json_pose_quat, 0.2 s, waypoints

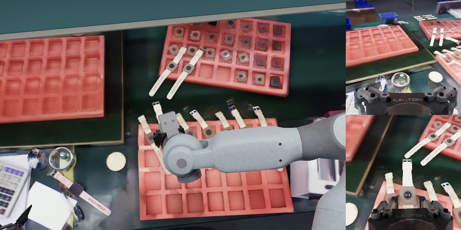R 482 25 131, 50 10 -86, 20 -98 0, 36. L 301 442 228, 75 -32 -58, -38 -92 2, 101. Camera 185 32 1042, 35 -4 -93, -11 -99 0
{"right": {"position": [0.482, 0.025, 0.131], "rotation": [0.027, -0.959, -0.095, -0.265], "gripper": 0.036}, "left": {"position": [0.301, 0.442, 0.228], "rotation": [0.098, 0.872, -0.170, 0.450], "gripper": 0.101}}

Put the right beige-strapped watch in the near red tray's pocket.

{"right": {"position": [0.436, 0.056, 0.117], "rotation": [0.043, -0.952, -0.150, -0.262], "gripper": 0.025}}
